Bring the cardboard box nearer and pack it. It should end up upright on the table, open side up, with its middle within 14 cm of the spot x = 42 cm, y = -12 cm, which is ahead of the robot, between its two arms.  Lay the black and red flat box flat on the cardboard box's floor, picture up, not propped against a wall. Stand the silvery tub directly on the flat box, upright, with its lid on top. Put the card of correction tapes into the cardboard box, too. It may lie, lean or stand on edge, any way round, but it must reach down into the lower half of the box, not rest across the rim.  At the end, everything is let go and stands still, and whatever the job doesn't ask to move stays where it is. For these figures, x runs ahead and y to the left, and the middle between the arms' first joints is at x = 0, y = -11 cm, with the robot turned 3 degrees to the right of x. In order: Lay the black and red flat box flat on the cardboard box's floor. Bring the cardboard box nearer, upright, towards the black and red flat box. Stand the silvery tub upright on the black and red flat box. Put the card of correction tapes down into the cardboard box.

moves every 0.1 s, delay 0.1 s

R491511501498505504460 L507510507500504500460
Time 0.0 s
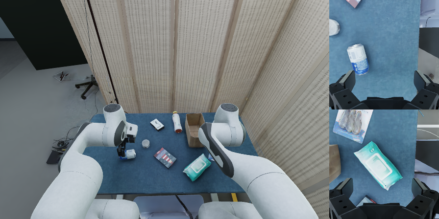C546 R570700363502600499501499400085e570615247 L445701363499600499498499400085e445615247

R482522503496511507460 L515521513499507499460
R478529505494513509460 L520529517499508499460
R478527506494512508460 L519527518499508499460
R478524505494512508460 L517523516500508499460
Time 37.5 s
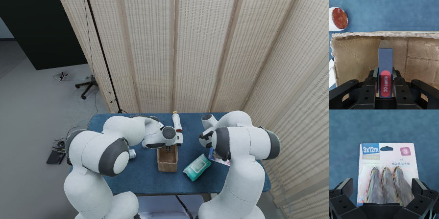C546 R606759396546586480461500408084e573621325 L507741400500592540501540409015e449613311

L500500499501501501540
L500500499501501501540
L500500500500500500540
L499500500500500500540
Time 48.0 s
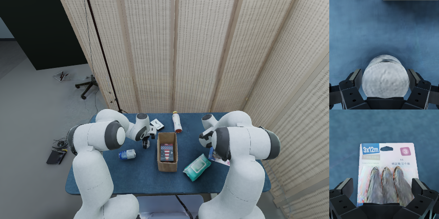C546 R606759396546586480461500408084e573621325 L464769413500600500502500400058e437627333

L500487499500500499460
L500472500500500500460
L502461498500500500460
L506463495
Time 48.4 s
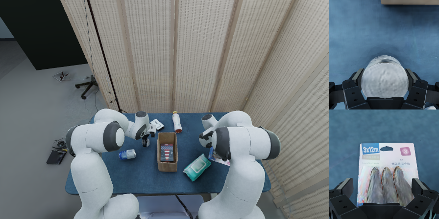C546 R606759396546586480461500408084e573621325 L464760414500600501502501400058e438624329

L510470492
L511471492
L511469492
L512468492
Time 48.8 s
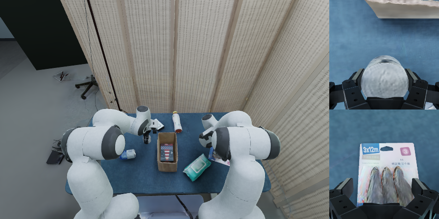C546 R606759396546586480461500408084e573621325 L469747411500600501502501400058e442617319

L511469493
L511469493
L512470492
L513469492
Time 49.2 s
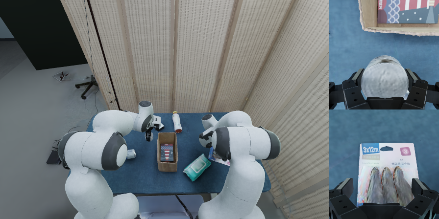C546 R606759396546586480461500408084e573621325 L474734409500600501502501400058e446613310

L516471490
L518473489
L522479487
L525483486
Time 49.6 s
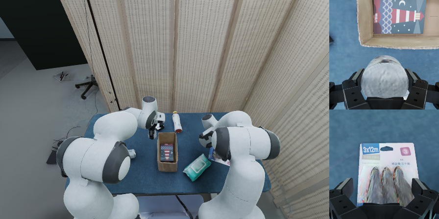C546 R606759396546586480461500408084e573621325 L482723405500600501501501400058e451611302

L528490485
L528494485
L516498491
L513499492
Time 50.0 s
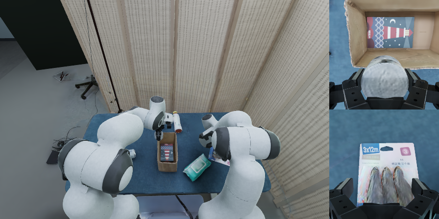C546 R606759396546586480461500408084e573621325 L493721399500600501501501400058e453610298

L514500492
L519500489
L512499493
L506501496
